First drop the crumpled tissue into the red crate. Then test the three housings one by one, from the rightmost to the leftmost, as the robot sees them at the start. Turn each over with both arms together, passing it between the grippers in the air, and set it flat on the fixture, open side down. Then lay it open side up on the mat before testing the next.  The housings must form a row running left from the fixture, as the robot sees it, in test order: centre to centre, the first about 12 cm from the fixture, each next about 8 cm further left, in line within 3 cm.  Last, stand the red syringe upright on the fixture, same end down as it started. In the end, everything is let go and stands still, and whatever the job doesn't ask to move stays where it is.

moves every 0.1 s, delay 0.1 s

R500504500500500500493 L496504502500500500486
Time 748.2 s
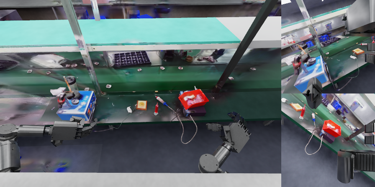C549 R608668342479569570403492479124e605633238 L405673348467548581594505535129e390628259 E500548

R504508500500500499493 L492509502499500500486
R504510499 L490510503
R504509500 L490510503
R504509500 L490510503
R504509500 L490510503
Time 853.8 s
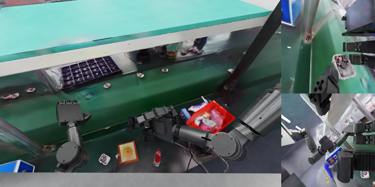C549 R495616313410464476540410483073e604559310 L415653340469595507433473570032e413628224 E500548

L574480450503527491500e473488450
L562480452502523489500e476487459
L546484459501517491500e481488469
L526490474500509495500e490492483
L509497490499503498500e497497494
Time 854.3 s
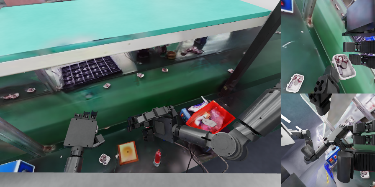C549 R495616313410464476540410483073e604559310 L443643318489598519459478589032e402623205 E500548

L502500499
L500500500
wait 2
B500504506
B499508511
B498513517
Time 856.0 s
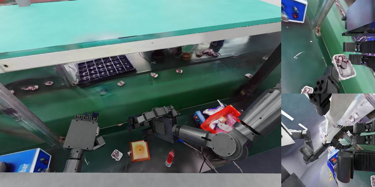C548 R494614313410464474541410484073e603557312 L442642318489598519458478588032e402621202 E500548

B498516522
B498516522
B498516521
B498517521
B498517521
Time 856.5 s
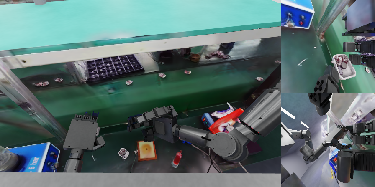C548 R493613314410464475540410483073e602556312 L442640319489598519459478588032e401620204 E500548

B498517521
B497517521
B497517521
B497517521
B497517522
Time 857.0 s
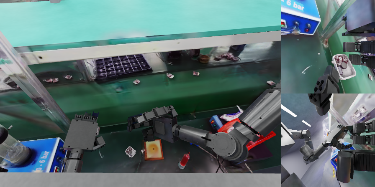C549 R495618315410464476540410483073e604561312 L444645320489598519459478589032e402624206 E500548

B497517522
B497517521
B496516521
B496516521
B496516521
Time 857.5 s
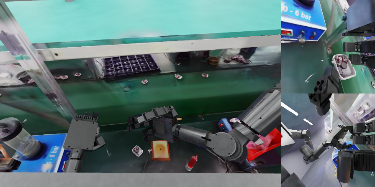C550 R492613308410464475540410483073e601556305 L441641312489598519459478588032e399620197 E500548

B496517521
B496517522
B495517522
B495517522
B496512516
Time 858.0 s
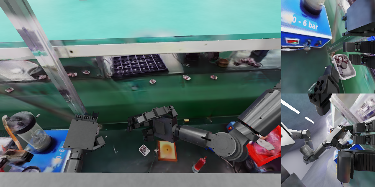C549 R494617312410464474541410484073e604560312 L443645316489598519457478588032e404624201 E500548

B497508510
B498504505
hold
hold
hold
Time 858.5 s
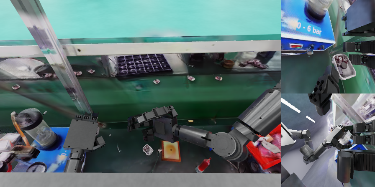C548 R496615313410464475540410483073e605558311 L444643318489598519459478589032e402622204 E500548

hold
L512491505503504494500e495504507
L542465512508512480500e486510524
L571436511511523467500e478515542
L581421497511530463500e473513551
L570425482508530469500e475509549
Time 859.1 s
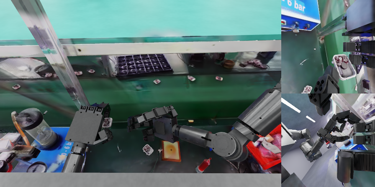C548 R496615313410464475540410483073e605558311 L466624320531591527474481595032e396626214 E500548

L542452481504520482500e483504533
L515482491502508493500e493501514
L502497499
hold
hold
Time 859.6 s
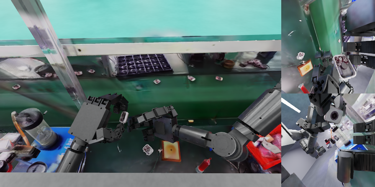C548 R496615313410464475540410483073e605558311 L482606314558579521493479597032e390628226 E500548

hold
R500503499 L501504500
R500505499501500501500 L503508500
R500504500 L503508500
R499504499500501501500 L502507500
R499504499 L502506501
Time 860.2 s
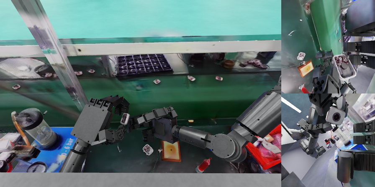C548 R496617313410463476542411482073e605561310 L483610314558579521493479598032e390628226 E500548

R500503499501501501500 L502505501
R500503500 L501505500
R500503499 L501505500
R500502499500500501500 L502504500
R500502500 L501503500
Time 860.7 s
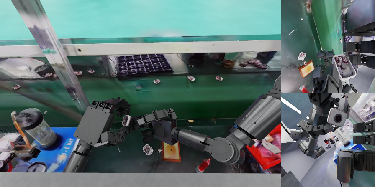C548 R495618312411462476543412481073e604563310 L484613314558579521493479598032e390628227 E500548

R500502500501501500500 L501503500
R499500500 L501502500
R497499500
R498499500
R498499499
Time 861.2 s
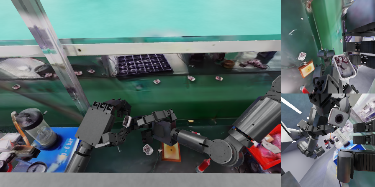C548 R495619312410462477542412480073e603564310 L484614314558579521493479598032e390628227 E500548

R498499500
R498499500
R498499500
R498499500
R498499500 Le498500505
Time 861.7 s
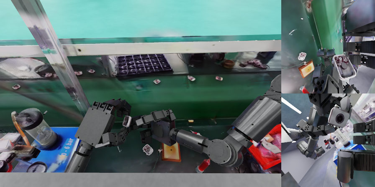C548 R494618312410462477543412480073e602564310 L484614314558579521493479598032e390628227 E500548

R498499500 Le497500505
R498499500
R498499500
R498499500
hold
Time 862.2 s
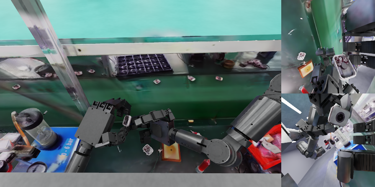C548 R493617312410462477543412480073e601564310 L484613315558579521493479597032e390628228 E500548

hold
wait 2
R495497501
R490494501
R492495501499499500500
R493496500
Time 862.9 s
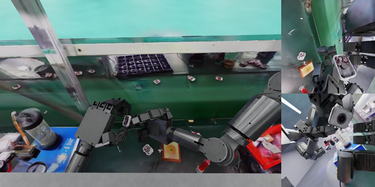C548 R490616312410462477543412480073e599563310 L484613315558579521493479597032e390628228 E500548

R492496500
R495497500
R499499500500500500460
R500500500500500500460
hold
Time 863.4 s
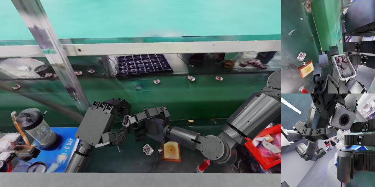C548 R488614313410462477543412481040e598561311 L484613315557579522493478597032e390628228 E500548

hold
hold
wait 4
L500500500500500500540
L500500500500500500540
L500500500500500500517
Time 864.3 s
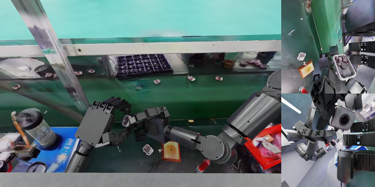C548 R488614313410462476542412481039e598561311 L484613315557579522493478597057e390628228 E500548

L500500500500500500506
hold
hold
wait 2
R503502500 L498499500
R506503500 L497498500
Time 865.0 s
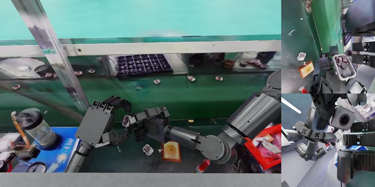C548 R488614313411462476543412481039e598562311 L484613314558579521493479597068e389628228 E500548

R507503500 L498498500
R507503500 L498498500
R506503500 L498498500
R505503500 L498498500
R503502500
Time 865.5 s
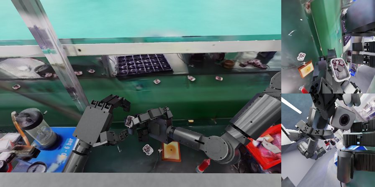C548 R491616313411462476543412481039e601562311 L483611315558579522493478597068e389628228 E500548

R503500500 L499497500
R503498500 L499496500
R503498500 L500497500
R503499500 L500497500
R503499500 L499497500
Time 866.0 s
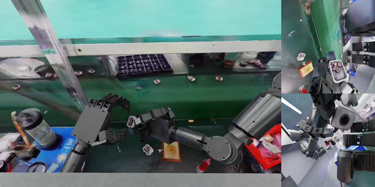C548 R493615313411462476543412481039e602562311 L482610315557579522493478597068e388628228 E500548

R502499501 L499497500e497500506
R502499501 L500498500e497500507
R502499500 L500498500
R502499500 L500498500
L499498500
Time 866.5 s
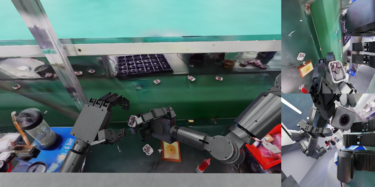C548 R494615313411462476543412481038e603561311 L482609315558579521493479597068e388628229 E500548

R502499500 L499497500
R502499500 L500497500
R502499500 L500498500
R502499500 L500498500
R502499501 L500498500e497500507
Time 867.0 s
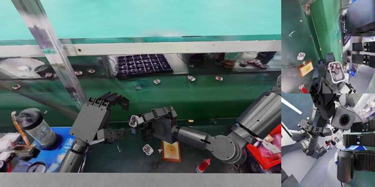C548 R495614313411462476543412481038e604561311 L482608314557579521493479598068e388628230 E500548

L499498500e497500508
R501499500
hold
hold
hold
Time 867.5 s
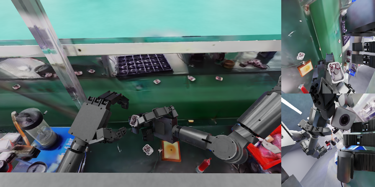C548 R496614313411462476543412481038e604561310 L482607315558579521493479597068e387628231 E500548

hold
R501504500503499499500e499502500
R503513501510496495500e496503500
R506525502518493490500e493504500
R510536501527489485500e491506499
R515544500535484481500e489507499
R520550500540480479500e487507498
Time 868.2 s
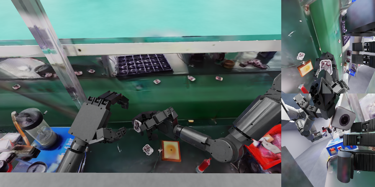C548 R500627313411491455531416456038e602562310 L482607315558579521493479597068e387628231 E500548

R525553500544476477500e486508498
R529553499548471476500e486509497
R533551501550468477500e485509496
R536546501550465479500e485510496
R535538500549463482500e487510496
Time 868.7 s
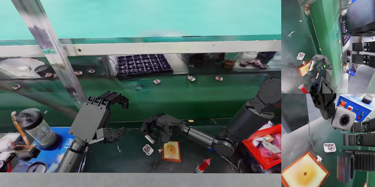C548 R517657314461579453545471415038e594567308 L482607315558579521493479597068e387628232 E500548

R534532500546462484500e488509495
R531525499541462487500e489508496
R529519499536463490500e490508496
R524513498529467493500e492506496
R519509498523472495500e494506497
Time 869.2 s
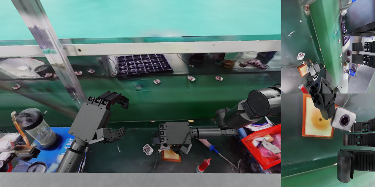C548 R534670315495599512590509458038e588571306 L482607315558579521493479597068e387628232 E500548

R514506498516480497500e495504497
R508503499508488499500e497503498
R502501500503495500500e499501499
hold
hold
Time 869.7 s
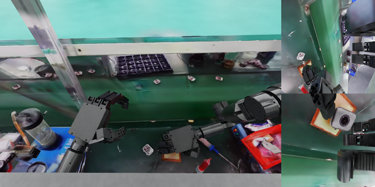C548 R538672314494596527597512480038e587574305 L482607315558579521493479597068e387628232 E500548

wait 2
R502506499
R504511499499500500500
R505513499498501500500
R505511500
R502509500
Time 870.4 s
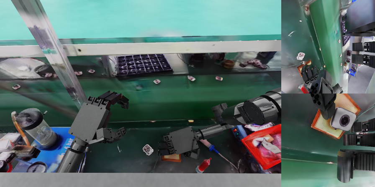C548 R540677314494596526597512479038e588577304 L482607315558579521493479597068e387628232 E500548

R500508500
R500505500
R500503500
hold
hold
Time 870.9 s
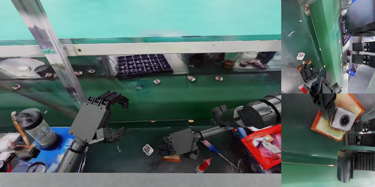C548 R539679314493596525597512479038e589580304 L482607315558579521493479597068e387628232 E500548

R501498500500500501540
R500496500500500501540
R500497500500500500514
R500498500500500500506
R500493501500500499500
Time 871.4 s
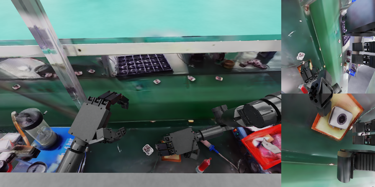C548 R540678314493596525597513479068e589579304 L482607315558579521493479597068e387628232 E500548

R500488501
R499486502500499499500
R499487501500499498500
R499487501
R499494501
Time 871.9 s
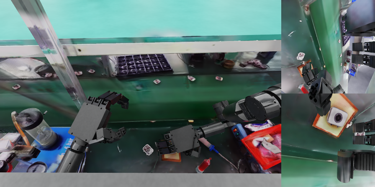C548 R539671314495597525597510480070e587573305 L482607315558579521493479597068e387628232 E500548

R499501501
R500503500
R500503500
R500503500
R500503500
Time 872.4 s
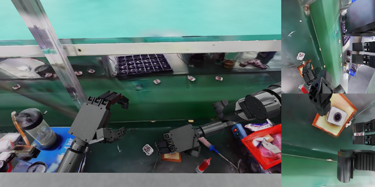C548 R539671314495597525597510480070e587572306 L482607315558579521493479597068e387628232 E500548

R500503500
R500502500
R500502500
R500503500
R500503500
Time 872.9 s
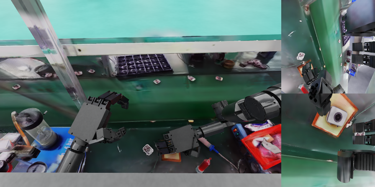C548 R539673314495597525597510480070e587573305 L482607315558579521493479597068e387628232 E500548

R500503500
R500503500
R500502500
hold
hold
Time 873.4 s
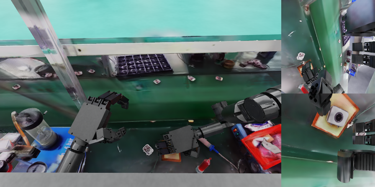C548 R539674314495597525597510480070e587575305 L482607315558579521493479597068e387628232 E500548

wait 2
R502506500500504500500
R502512499500506500500
R502510499500505500500
R501507500500502500493
R500506500500500500493
R500505499500500500492
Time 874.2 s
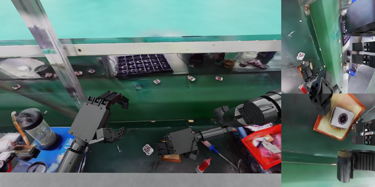C548 R540678314497597525596510474062e588578304 L482607315558579521493479597068e387628232 E500548

R500504500500500500494
R500503500500500500475
R500502500500500499477
R502502501
hold
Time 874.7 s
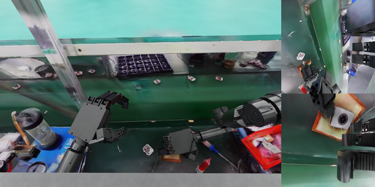C548 R539679314497597525596510474039e588578304 L482607315558579521493479597068e387628232 E500548

R501499501
R501498500
R500493500
R500488500
R500486500
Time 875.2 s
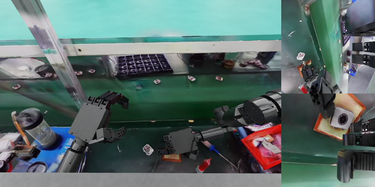C548 R540677314498597525596509473039e588576305 L482607315558579521493479597068e387628232 E500548

R499486500
R499486501
R500487501
R500492500
R500498500
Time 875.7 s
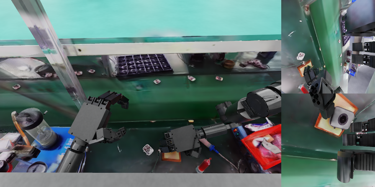C548 R540670315498597525596509473039e587569306 L482607315558579521493479597068e387628231 E500548

hold
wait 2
L501498500e501500498
L501495501501501497500e503500492
L501492502501503493500e504500485
L501493503501504493500e506500480
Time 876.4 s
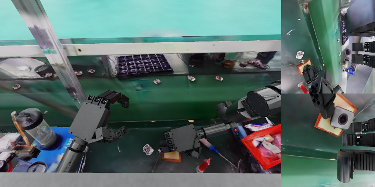C548 R540670314498597525596509474039e587569306 L482605315561576521494478597068e388628229 E500548

L501497501501505494500e508499478
L500503499500506496500e507498477
L499508499498505498500e507498480
L499510498497504499500e506498484
L500507498498503499500e503498490
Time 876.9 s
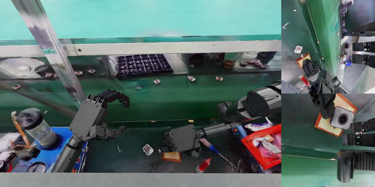C548 R540670314498597525596509474039e587569306 L482606315570570512502481598068e392627219 E500548

L500504499e501499496
hold
hold
hold
hold
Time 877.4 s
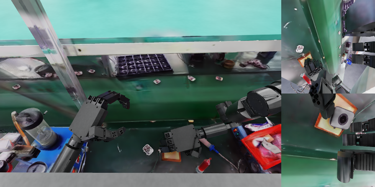C548 R540670314498597525596509474039e587569306 L482606315570570511503481598068e392627217 E500548

R498500500498503501500e501500500
R493498501494510502500e502499501
R488496503487518502500e504496502
R483493504480525504500e506494503
R478490504474531506500e507494503
R474486502467535508500e509492504
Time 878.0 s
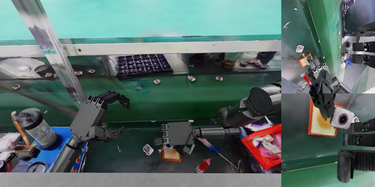C548 R534668315497600501582503443039e589567307 L482607315570570511503481598068e392627217 E500548

R469479502461538511500e511491504
R466472502457539514500e512490504
R464465501454538517500e513490504
R463460498451537520500e513490503
R465455497451534522500e514491503
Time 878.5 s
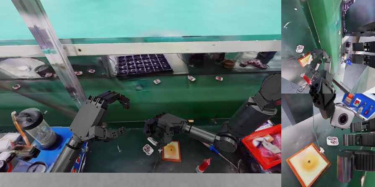C548 R513650314445559441530447420038e596561309 L482607315570570511503481598068e392627217 E500548

R468451498452530523500e515490503
R472449498454527523500e514490502
R477451497459522520500e514491501
R482455497464518518500e513492501
R486462497470514516500e510494500
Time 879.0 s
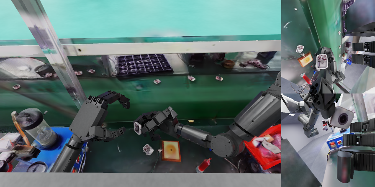C548 R498623313410481460532410470038e602557310 L482607315570570511503481598068e392627217 E500548

R492473497478509511500e507495500
R496484498488505506500e505497500
R498495499496502502500e501500500
hold
hold
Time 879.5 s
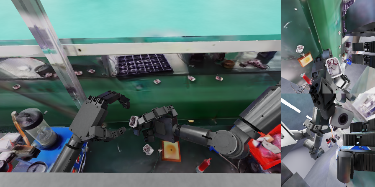C548 R496615312410464475540409486038e605556311 L482607315570570511503481598068e392627217 E500548

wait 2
R499502500 L500504500
R498504500 L500507500
R497505500 L500507500
R497504500 L500507500500500501500
R497503499 L500506500e499500500
